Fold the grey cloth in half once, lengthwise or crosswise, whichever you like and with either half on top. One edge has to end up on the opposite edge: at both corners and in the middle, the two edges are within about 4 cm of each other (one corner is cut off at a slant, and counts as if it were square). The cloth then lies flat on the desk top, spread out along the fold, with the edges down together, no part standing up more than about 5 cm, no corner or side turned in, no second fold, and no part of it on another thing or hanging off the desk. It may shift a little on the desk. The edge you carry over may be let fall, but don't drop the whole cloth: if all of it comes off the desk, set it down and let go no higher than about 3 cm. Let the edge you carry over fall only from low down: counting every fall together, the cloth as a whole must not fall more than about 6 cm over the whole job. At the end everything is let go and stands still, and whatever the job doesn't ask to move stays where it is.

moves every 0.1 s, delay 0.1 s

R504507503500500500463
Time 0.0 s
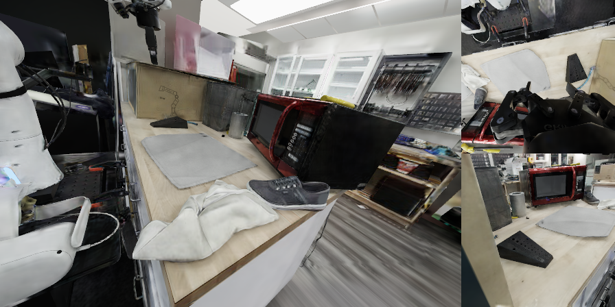C522 R421492424513599508460498592088e343426320

R507513506500500500463
R516531513499497501465
R524546519498494502476
R530564524496489504486
R535575527495485505500
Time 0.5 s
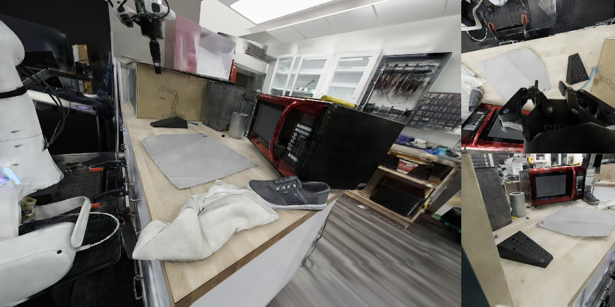C522 R424500427511599508458498591053e347424324

R536583527494482506500
R535586526493480507500
R531585523494482506500
R528581522495484506500
R524569520497489504500
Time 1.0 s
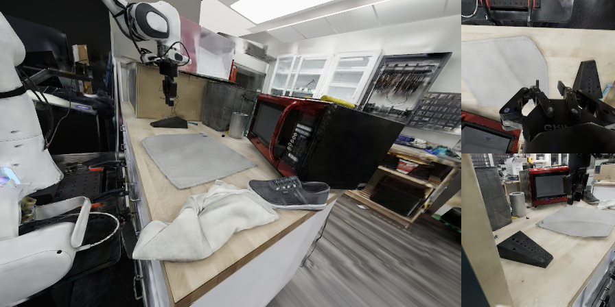C522 R432528433504600502442500581051e366419340

R520558519499493502500
R516542516500496501500
R513529512
R511514509
R510504507
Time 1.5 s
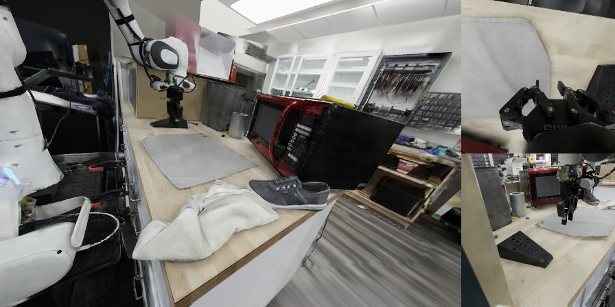C522 R437552437498600499435500576051e383421354

R510498506
R509496506
R508497504
R505499502
R502501501
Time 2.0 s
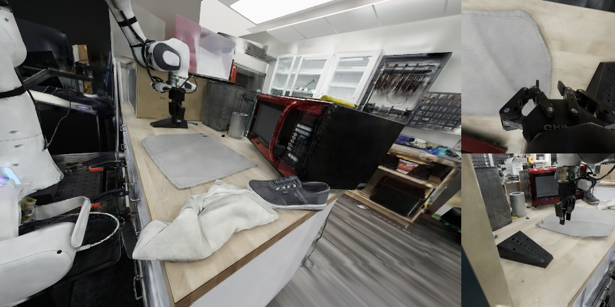C522 R439551439500600500434500575051e385421355

hold
hold
hold
hold
hold
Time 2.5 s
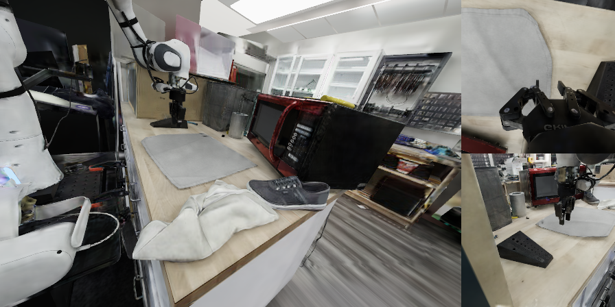C522 R439552439500600500434500575051e386421356

hold
R501506502
R503513504
R503522504
R503530504
R502531503
R502530502
R501525502
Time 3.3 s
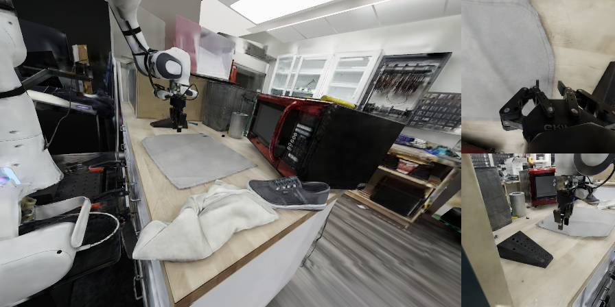C522 R440560440500600500433500574051e390423359

R501520501
R500514501
R500509501
R500505501
R499504501
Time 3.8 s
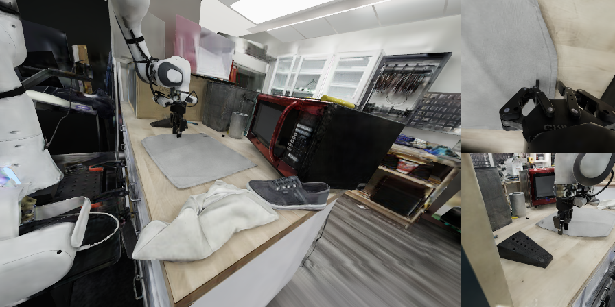C522 R441566440500600500433500574051e395425362

R499504501
R499504501
R499504501
R499504501
R499504501
R499504500
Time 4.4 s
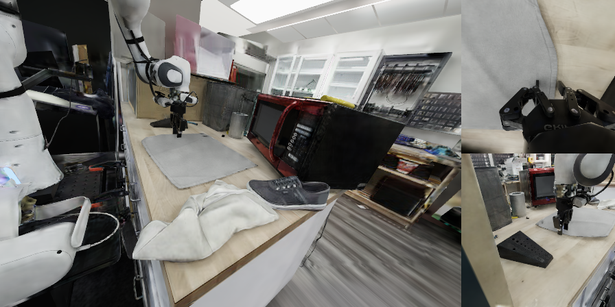C522 R441566440500600500434500575051e395425363

R499503500
R499503500
R499503500
R499503500
R499503500
R499503500
R499503500
R499503500
R499503500
R499501500500500500460
R499499500500500500460
R498499500500500500460
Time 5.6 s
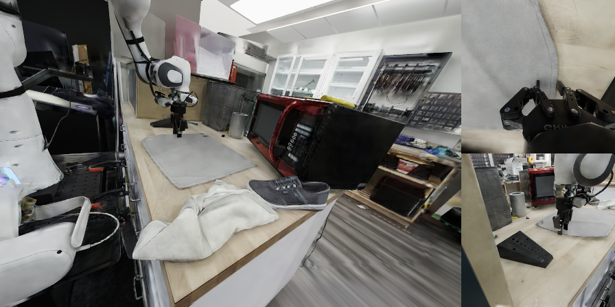C522 R441566440500600500434500575048e395425363

R495502499500500501462
R495504496499500501473
R497504493499500501483
R497504493499500501492
R497503493499500501492
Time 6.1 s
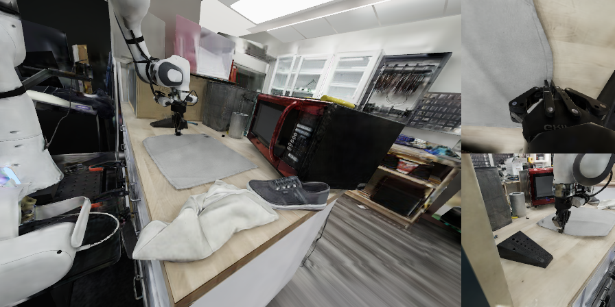C522 R441565442501600501434500575009e395425363

R497503493499500501492
R497503493
R497502493
R497502493
R497502493
R497502493
R497502493
R497502494
R497502494
R497502494
R497502494
R497497494
R497492494
R498479493
R498467493
R502449489
R507432487
R516420478
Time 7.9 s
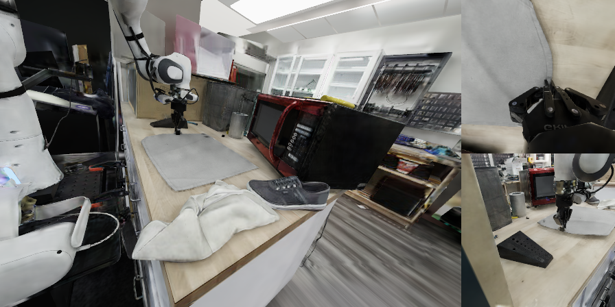C522 R441561440500600500435500576009e392424360

R524415470502499500492
R530418461503499501492
R533423457504498502492
R535430454504498503492
R535434454505498504492
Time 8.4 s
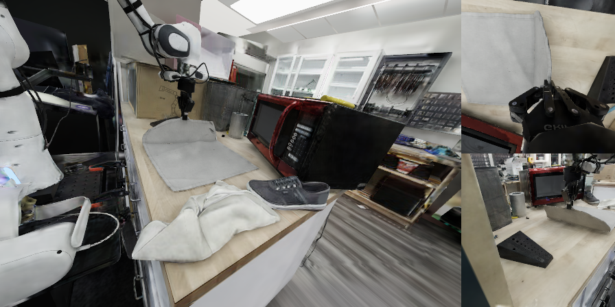C522 R453537427499600501436499577009e381419348

R537442453505498504492
R539448452506497504492
R542459450506497504492
R543468449506497504492
R544481449506497504492
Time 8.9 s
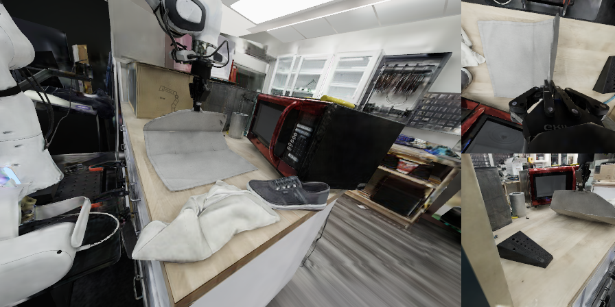C522 R470523405495600505437493577009e378419342

R545492451506497504492
R546507454506497505492
R546518456505497505492
R545530461505497504492
R544538465504497503492
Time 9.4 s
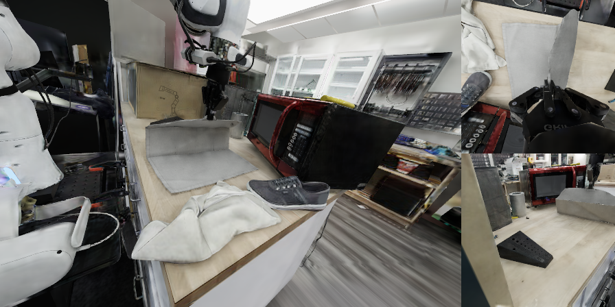C522 R485525385491599509437487577009e384419341

R542544473504497501492
R539548478504497499492
R535546484504497498492
R531544489503497498492
R527537494503498498492
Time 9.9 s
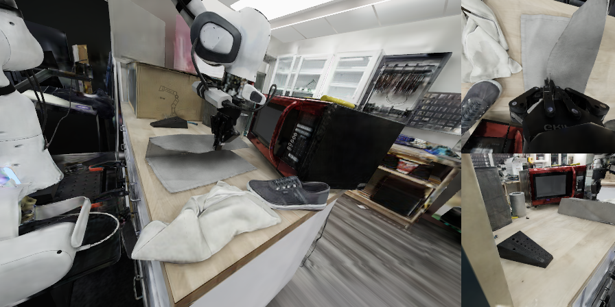C522 R497548368487599511437484576009e403424345

R525532498503498498492
R522523502504498497492
R520517504504498497492
R517508507504498497492
R515502508503498497492
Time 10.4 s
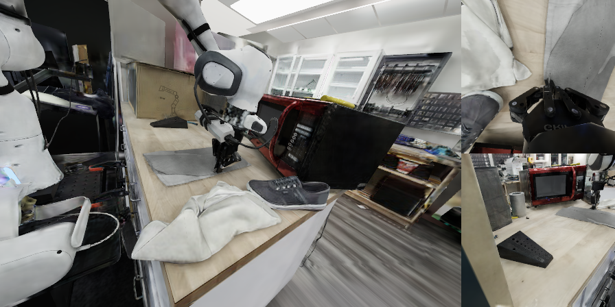C522 R501564364486598510437483576009e413430347

R514497509503498497492
R514497509503499497492
R514497509503499497492
R513496509503499497492
R513496509503499497492
R513496509503499497492
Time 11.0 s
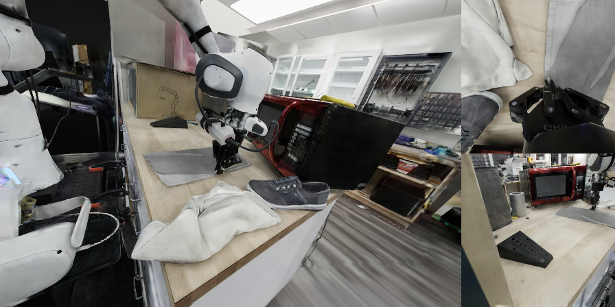C522 R502565364486598511437483576009e415431347

R511497508503499497492
R508498506
R504498503
R501498501
R499498501
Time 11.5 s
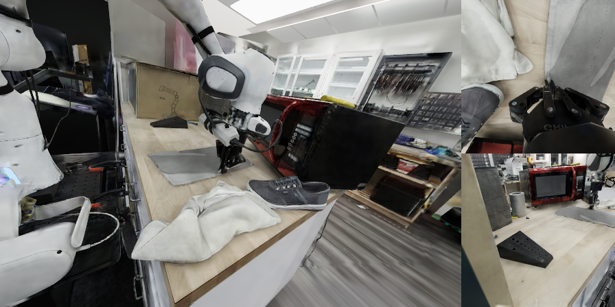C522 R505564366489598513436483575009e416431348

R499498500
R498498500
R498498500
R498498500
R498498500
R498498500
R498498500
R498498500
R498493500500500500540
R498488500500500500540
R497475501500500500540
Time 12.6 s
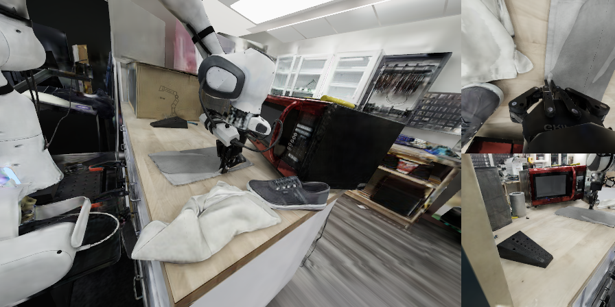C522 R505564366489598513436483575011e416431347

R496464501500500501530
R492446503499500501521
R489432504499500502511
R487426505
R485426506498501502500
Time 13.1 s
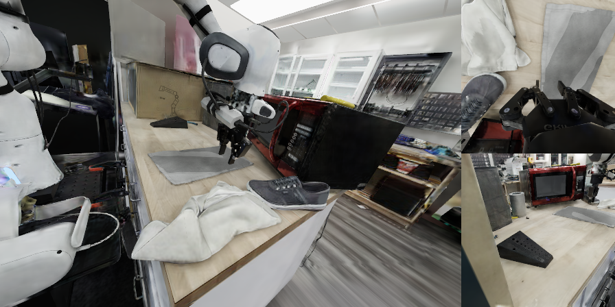C522 R505550368490598515435482574051e409427345

R486441504497501502500
R487457502496501502500
R490476499496501502500
R492489498496501503500
R494496497496501503500
